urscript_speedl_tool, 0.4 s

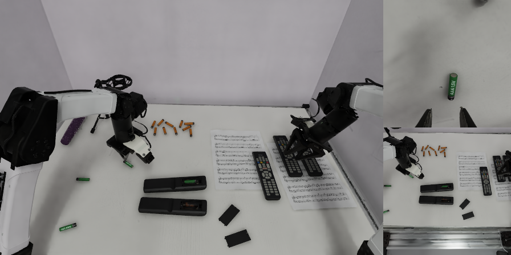R 322 535 502, -50 87 1, -87 -50 1, 44. L -212 615 570, -7 99 10, -54 4 -84, 32. Camera 670, 1 65 76, 100 -2 0

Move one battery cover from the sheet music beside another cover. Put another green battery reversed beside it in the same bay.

speedl(in_tool([0.000, 0.000, 0.000, 0.00, 0.00, 0.00]), a=5) # right
rq_move(135) # right
speedl(in_tool([0.004, 0.006, 0.024, -0.03, 0.02, 0.04]), a=5) # left
rq_move(169) # left
